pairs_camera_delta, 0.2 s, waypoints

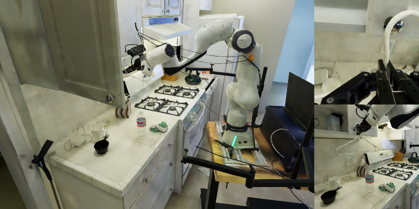R -199 -205 1165, -78 21 59, 45 -47 76, 8. Camera 780, 0 -90 -43

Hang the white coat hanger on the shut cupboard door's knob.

position x=-23 y=-1 z=+6 rotation rx=+0.9 ry=+1.0 rz=+0.7 grip=-8
